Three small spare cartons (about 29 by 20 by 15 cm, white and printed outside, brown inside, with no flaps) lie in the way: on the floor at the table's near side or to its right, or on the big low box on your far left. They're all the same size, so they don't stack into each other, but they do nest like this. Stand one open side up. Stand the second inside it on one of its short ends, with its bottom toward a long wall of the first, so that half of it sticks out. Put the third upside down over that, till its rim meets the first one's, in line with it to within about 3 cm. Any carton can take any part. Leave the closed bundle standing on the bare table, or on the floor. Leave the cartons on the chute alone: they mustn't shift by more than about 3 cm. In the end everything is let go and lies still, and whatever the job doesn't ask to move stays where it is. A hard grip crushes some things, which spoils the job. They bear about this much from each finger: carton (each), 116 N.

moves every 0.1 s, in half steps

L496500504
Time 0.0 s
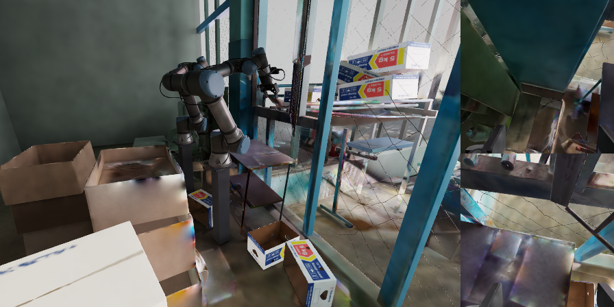C519 R569535620539588526555500416088 L466534773540587529557501418088

L479498516494496503500
L457496533489490506500
L433492549482484510500
L408490558478480512500
L385484561472476512500
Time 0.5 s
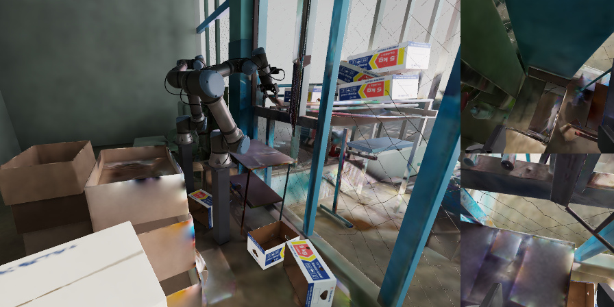C519 R569535620539588526555500416088 L455533780533592523564496423088

L365480559468474510500
L351476551462472508500
L337472537459472502500
L329466521456470496500
L326460502456470491500
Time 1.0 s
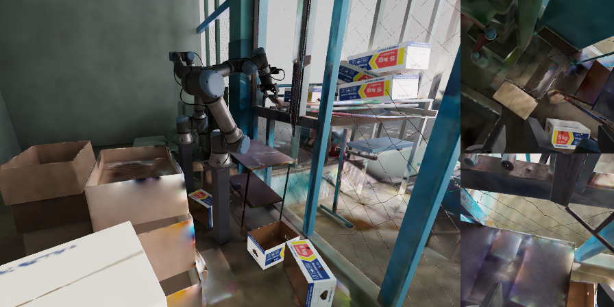C519 R569535620539588526555500416088 L417526791527596497581476446088

L329454484456470485500
L335450469459472479500
L345446456464472474500
L359442444470472471500
L373440438473474468500
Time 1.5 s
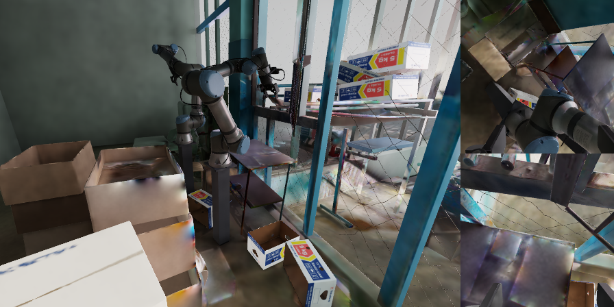C519 R569535620539588526555500416088 L381514782547585478582448476088

L390442435478476468500
L406446437483478469500
L424452440488480472500
L440460450491484475500
L458468463495488482500
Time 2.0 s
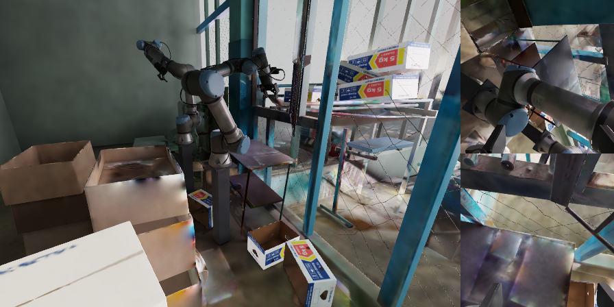C519 R569535620539588526555500416088 L363503768568569477570429495088

L473480476497494489500
L490492490
L496498499
hold
hold
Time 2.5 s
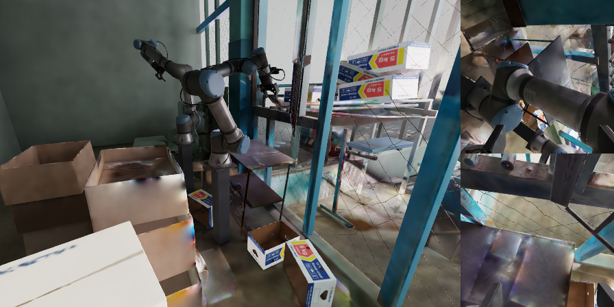C519 R569535620539588526555500416088 L360501766571567478568427497088

hold
hold
R501514493
R502550475499500504500
R501602448496498510500
R494650419495498514500
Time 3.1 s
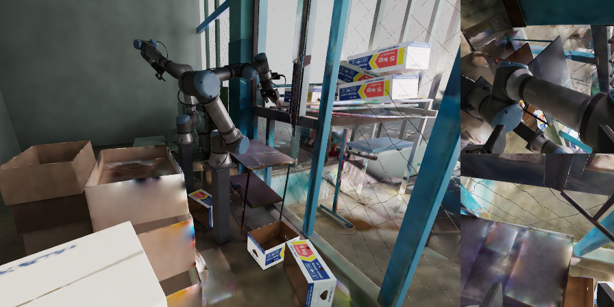C519 R570547614536590524555500417088 L360501766571567478568427497088

R481686398495498517500
R463706383497498517500
R440712378502498518500
R420706384506498517500
R408686400507500515500
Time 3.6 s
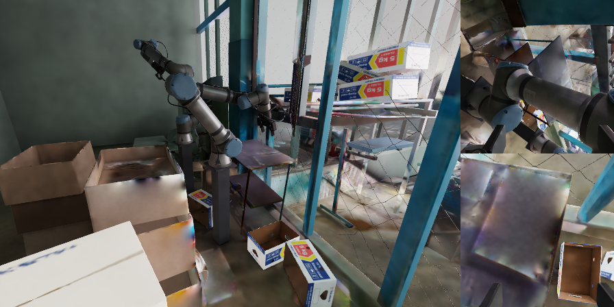C519 R560589590524594524556507417088 L360501766571567478568427497088

R405658420509500511500
R418618443509500508500
R446572467507500504500
R477530486
R494508497
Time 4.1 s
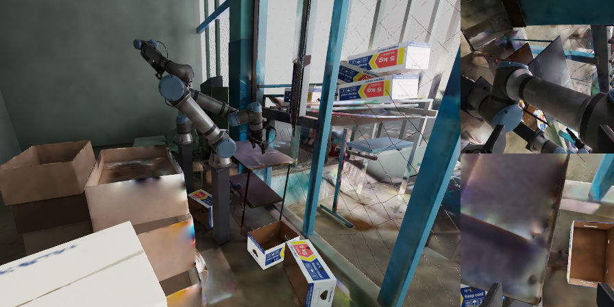C519 R544614578518594529555515418088 L360501766571567478568427497088

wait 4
R503500497
R510500490
R521502478
R531504466499502501500
R540510450
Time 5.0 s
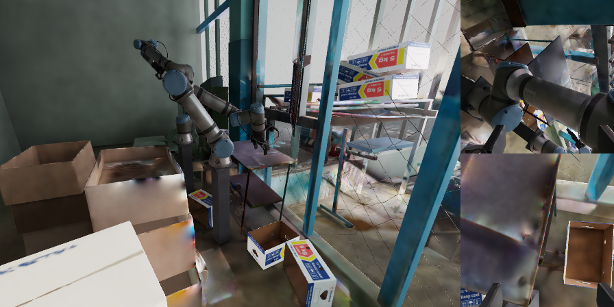C519 R548615574518594529555515418088 L360501766571567478568427497088

R546518436499504501500
R550528417
R549540400501504499500
R546554383504504499500
R536570368504506499500
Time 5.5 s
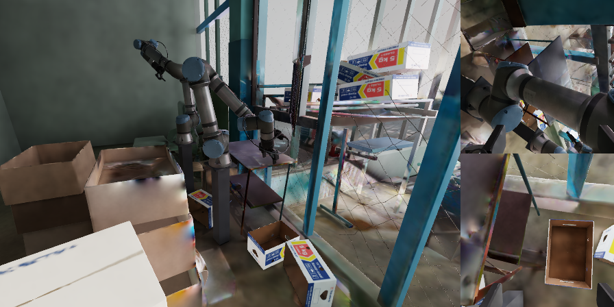C519 R559624552519594529552516416088 L360501766571567478568427497088

R522584354504504499500
R504598346504504496500
R483610345504506493500
R462620349504506493500
R442628358504506493500
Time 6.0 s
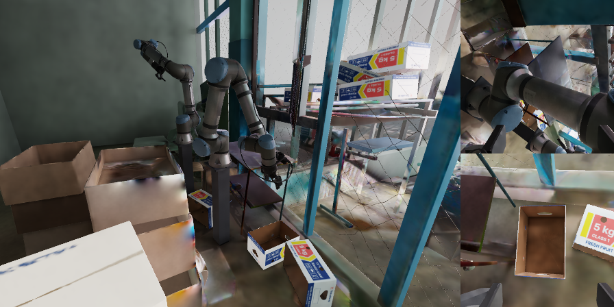C519 R556647518524592531549516415088 L360501766571567478568427497088

R429630372506506491500
R416626391504506490500
R414618411503506489500
R417606434501506490500
R428588453501504493500
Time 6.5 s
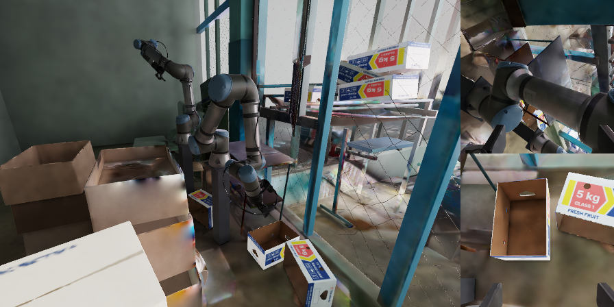C519 R540672497532589532547515413088 L360501766571567478568427497088

R444566468501502496500
R466540481
R484518493
R496504499
hold
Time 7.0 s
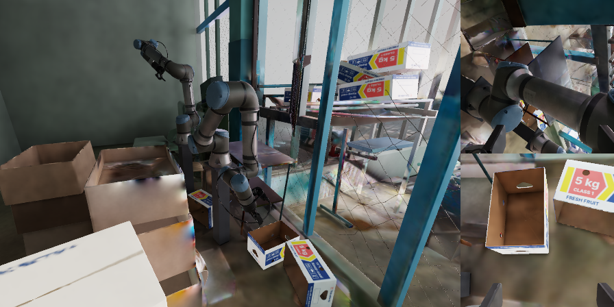C519 R532681493534588532546514412088 L360501766571567478568427497088

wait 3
R506506494499502499500
R519514477500504497500
R542528454498508493500
R561542431498510493500
R579560412497512489500
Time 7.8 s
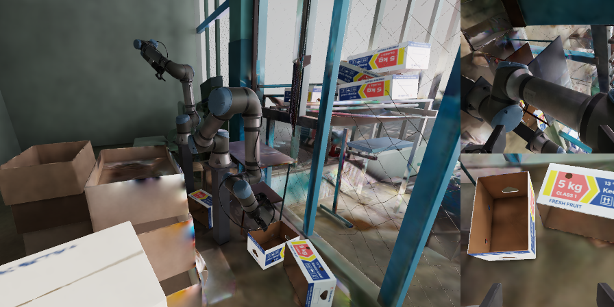C519 R540687484539587529542511410088 L360501766571567478568427497088

R593574398498514487500
R601588392497514483500
R607598389497516483500
R609610394497516480500
R607618401500518480500
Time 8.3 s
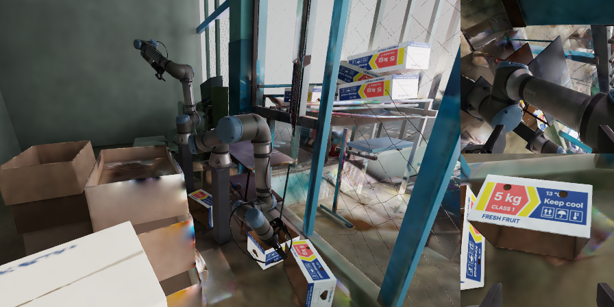C519 R564708459554581522532504405088 L360501766571567478568427497088

R599626415501516479500
R592626428501516479500
R581626442500514477500
R570624459501514479500
R558618475504510479500
